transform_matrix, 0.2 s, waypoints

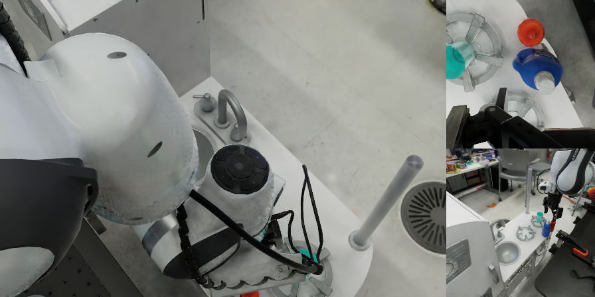R 505 -75 152, 0 -1 -100, -90 43 0, 85. Camera 323 -274 1052, 29 37 -88, 79 -61 0
matrix: -0.428 -0.904 -0.003 0.505 -0.904 0.428 -0.009 -0.075 0.009 -0.001 -1.000 0.152; gripper: 0.085

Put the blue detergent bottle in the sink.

matrix: -0.429 -0.903 -0.004 0.506 -0.903 0.429 -0.008 -0.073 0.009 0.001 -1.000 0.134; gripper: 0.078
